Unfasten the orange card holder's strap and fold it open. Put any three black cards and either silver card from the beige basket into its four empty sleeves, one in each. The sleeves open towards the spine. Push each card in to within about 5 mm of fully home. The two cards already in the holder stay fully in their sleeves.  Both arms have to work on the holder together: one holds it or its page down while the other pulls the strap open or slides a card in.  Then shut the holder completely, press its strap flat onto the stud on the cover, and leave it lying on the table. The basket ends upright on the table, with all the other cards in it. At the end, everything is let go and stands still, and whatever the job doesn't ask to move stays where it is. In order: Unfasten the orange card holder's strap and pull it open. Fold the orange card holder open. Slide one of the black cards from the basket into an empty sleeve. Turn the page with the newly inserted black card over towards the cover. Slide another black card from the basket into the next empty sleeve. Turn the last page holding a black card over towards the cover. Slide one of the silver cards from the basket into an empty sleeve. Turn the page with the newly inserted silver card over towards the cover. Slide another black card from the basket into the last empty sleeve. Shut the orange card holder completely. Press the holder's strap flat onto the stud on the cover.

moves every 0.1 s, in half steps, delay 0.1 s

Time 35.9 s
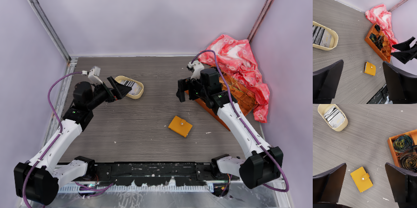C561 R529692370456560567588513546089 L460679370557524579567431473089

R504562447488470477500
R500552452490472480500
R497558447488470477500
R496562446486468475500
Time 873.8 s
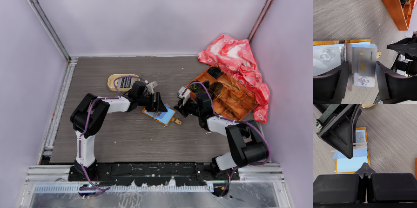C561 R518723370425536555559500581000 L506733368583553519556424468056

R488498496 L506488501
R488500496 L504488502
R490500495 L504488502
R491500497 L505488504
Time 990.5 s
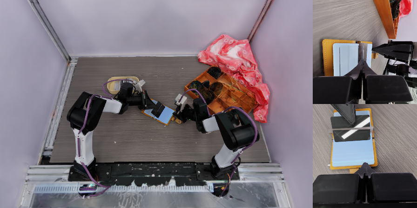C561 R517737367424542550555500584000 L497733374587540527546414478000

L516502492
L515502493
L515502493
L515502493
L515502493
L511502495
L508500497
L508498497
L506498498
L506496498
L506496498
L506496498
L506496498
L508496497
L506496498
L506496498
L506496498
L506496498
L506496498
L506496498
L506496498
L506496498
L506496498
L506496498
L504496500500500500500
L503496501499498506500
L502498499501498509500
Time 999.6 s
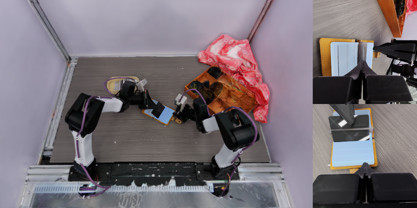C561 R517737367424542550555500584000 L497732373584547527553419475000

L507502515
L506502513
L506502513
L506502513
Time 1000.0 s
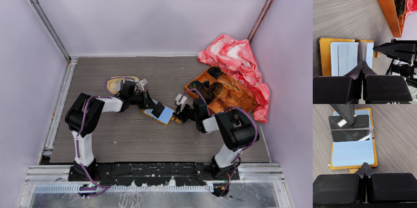C561 R517737367424542550555500584000 L497732373584547527553419475000

L506502513
L506502513
L506502513
L506502513
L508502512
L506502513
L506502513
L504500509
L500500504
L500496507
L500492507
L497488509
L495484510
L493482512
L493480512
L493482512
L493482512
L493482512
L493482512
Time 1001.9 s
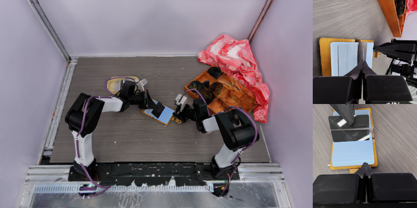C561 R517737367424542550555500584000 L497732373584547526553419476000

L493482512
L493482512
L494482513
L495482515504496495500
L496482517505496497500
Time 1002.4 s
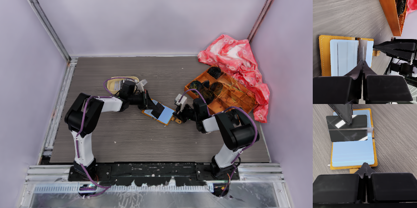C561 R517737367424542550555500584000 L496732372584548524553418478000

L499484517505496497500
L499484517508496497500
L502484518508496497500
L503486515508496497500
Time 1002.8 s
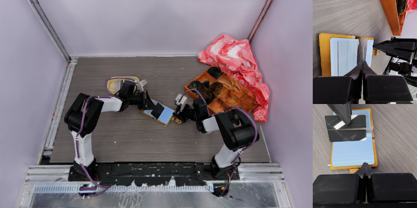C561 R517737367424542550555500584000 L496732372584548524553418478000

L503486515508498497500
L503486515508498497500
L503486515508498497500
L503486515508498497500
L504486514508498497500
L503488515508498497500
L503488512508498497500
L502490511506498498500
L503492508
L500494504
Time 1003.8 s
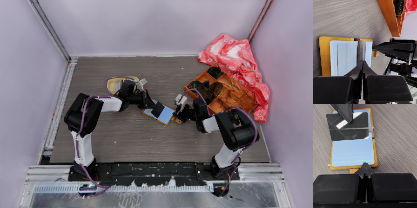C561 R517738367424542550555500584000 L496731373584547526553418476000

hold
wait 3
L501506502499502498500
L499510503498504497500
L499514503497504495500
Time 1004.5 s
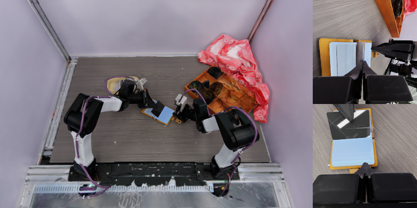C561 R517738367424542550555500584000 L496730374585546527552418476000

L500520500497506495500
L502526492492506495500
L503532486491508497500
L505536485491506497500
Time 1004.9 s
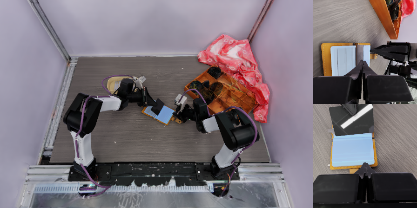C561 R517738367424542550555500584000 L496728376585543529551418474000

L502536484489506498500
L502536484490506499500
L501536483488506500500
L500538481488506500500
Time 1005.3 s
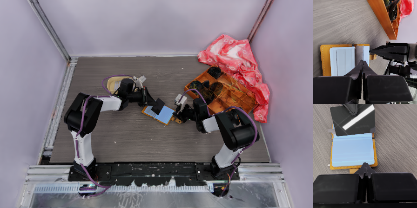C561 R517738367424542550555500584000 L497728377586542528550417474000

L499534484488506500500
L499522487493504500500
L499508491
L498502494
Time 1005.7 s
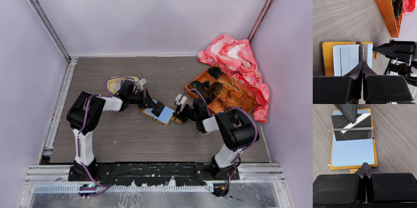C561 R517738367424542550555500584000 L497732375587544525549416476000

L500502496
L498504497
L498504497
L498502497
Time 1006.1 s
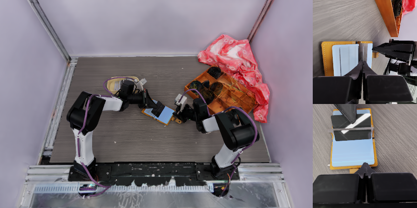C561 R517738367424542550555500584000 L497732375587543524549416476000

hold
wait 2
L502502496
L506502494
L507504493
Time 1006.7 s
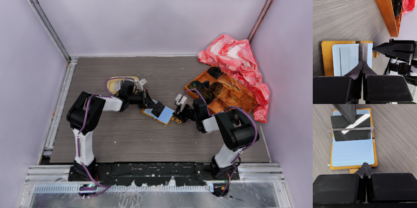C561 R517738367424542550555500584000 L497732374587543525549416476000

L510504493497500499500
L510504493
L513504491
L517506489498500497500
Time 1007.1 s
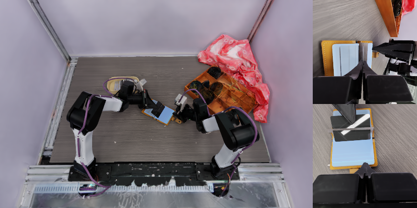C561 R517738367424542550555500584000 L497732374587543525548415477000

L520506490497502495500
L521508489497502495500
L522508490497502495500
L520506490
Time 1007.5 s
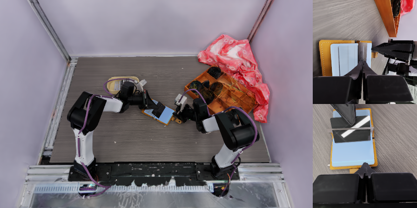C561 R517738367424542550555500584000 L498733374588541525547414478000

L518506491
L513506491
L512506492
L512506492
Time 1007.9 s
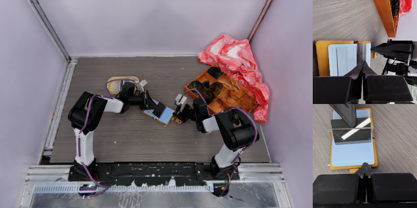C561 R517738367424542550555500584000 L498733373588541525546414478000

L512506492
L510506493
L507504496
L503504498
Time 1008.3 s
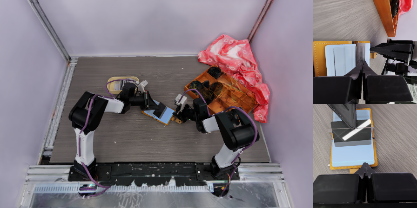C561 R517738367424542550555500584000 L500733373589540524545413478000

L500504500
hold
L500504500
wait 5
L502504499496500498500
L503506498495500496500
L505506497494498494500
L504506495493498493500
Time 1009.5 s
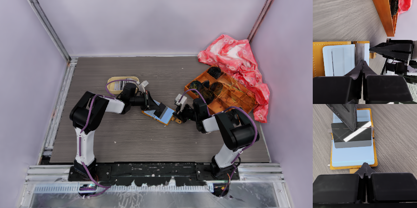C561 R517738367424542550555500584000 L501733372589539523543412479000

L504506495493498493500
L504506495493498493500
L502506496496498493500
L501504497497496495500
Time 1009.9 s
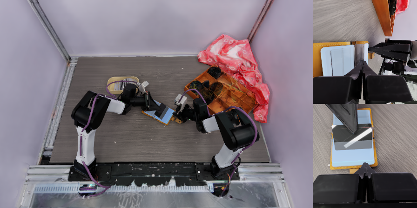C561 R517738367424542550555500584000 L502733372591536521540410481000

L498504497
L496504498
L497502499
hold
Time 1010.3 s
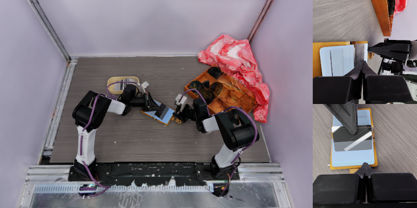C561 R517738367424542550555500584000 L502734372591535521538409482000

hold
hold
hold
hold
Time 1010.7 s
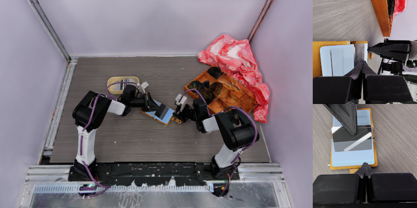C561 R517738367424542550555500584000 L502734372591534522538409483000

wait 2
L501498497502500506514
L503494493503502508514
L506490491509502518524
L511476495519502521513
